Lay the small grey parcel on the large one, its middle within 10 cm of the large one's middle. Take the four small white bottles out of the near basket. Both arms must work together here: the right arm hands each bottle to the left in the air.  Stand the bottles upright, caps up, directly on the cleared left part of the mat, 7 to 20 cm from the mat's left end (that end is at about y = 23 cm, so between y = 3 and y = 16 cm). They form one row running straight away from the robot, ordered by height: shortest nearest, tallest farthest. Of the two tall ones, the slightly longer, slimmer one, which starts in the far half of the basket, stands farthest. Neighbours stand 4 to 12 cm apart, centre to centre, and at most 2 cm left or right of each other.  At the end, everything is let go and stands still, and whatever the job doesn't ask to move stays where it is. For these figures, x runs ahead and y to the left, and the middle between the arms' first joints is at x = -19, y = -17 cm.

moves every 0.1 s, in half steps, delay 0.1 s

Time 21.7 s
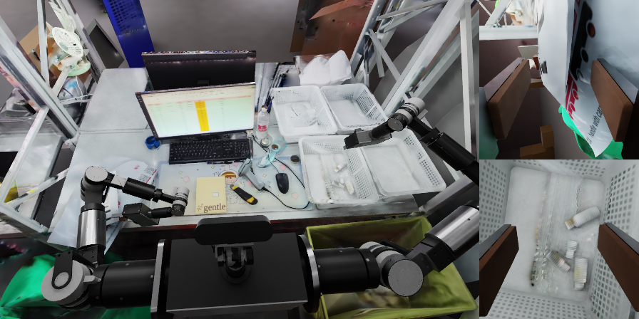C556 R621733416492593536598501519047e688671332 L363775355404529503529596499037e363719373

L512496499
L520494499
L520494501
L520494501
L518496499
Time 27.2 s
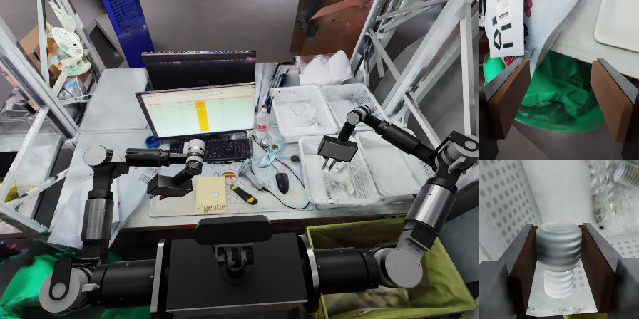C556 R596760406486597482595508471023e667681362 L417743365442581504580557521037e378688375

R420440488488514505490 L573448519510494464500
R420440488488516507490 L573448519510494466500
R420440488490516508490 L575448521510494466500
R422440488488516507490 L575448521510494466500
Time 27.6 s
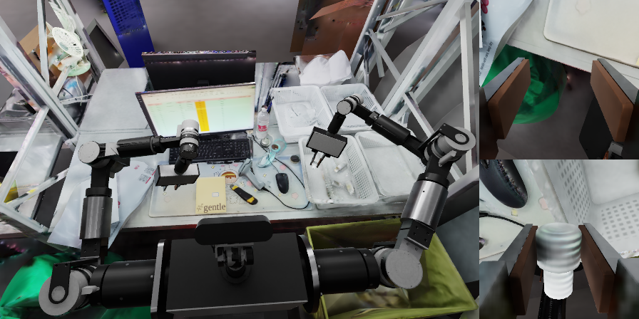C556 R579746403479594475590509458023e658677367 L434732370466594508591531528037e379680373

R422442488488516507490 L575448519512494466500
R421442486488516507490 L575448519512494466500
R421440486488516507490 L573448519510494466500
R420440488490516508490 L573448519510494466500
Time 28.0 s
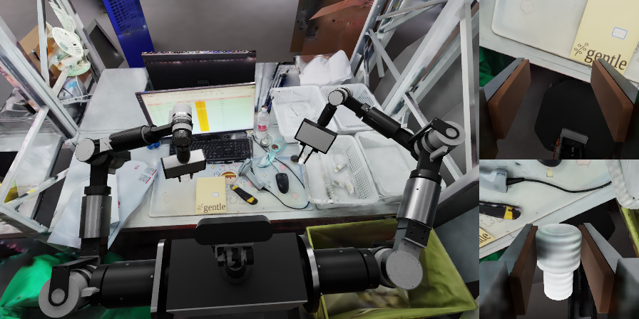C556 R561733400470590469583509446023e648673371 L451720374491599515594503534037e379675372

R420440488488516507490 L575448519510494466500
R423440486488514505490 L573448519510494466500
R423442486488514505490 L573448519510494466500
R420440488488516507490 L575446519510494466500
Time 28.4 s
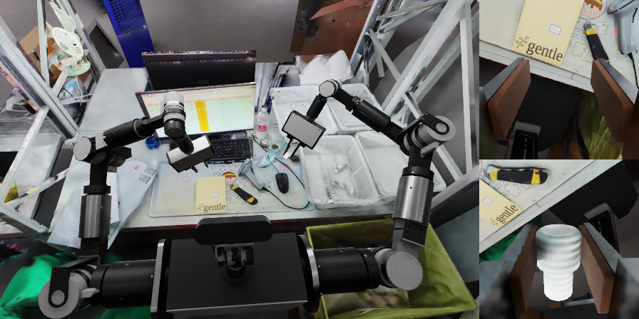C556 R544720397461585464576507435023e639670374 L468709379517596522589476538037e380672371

R420440488488516507490 L573446519510494466500
R423440486488516507490 L573448519509494468500
R423442486490516508490 L573448519509494468500
R421442486488516507490 L573448519510494466500
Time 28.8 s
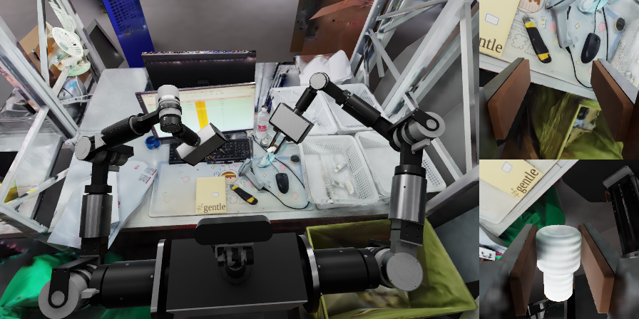C556 R526707394451579463566505425023e629666376 L485697383539587531577451539037e382671371

R421440486488516507490 L573448519510494466500
R423440486488516505490 L573448519510494466500
R423440486488514505490 L573448519510494466500
R456468492494508504490 L540474510505496482500
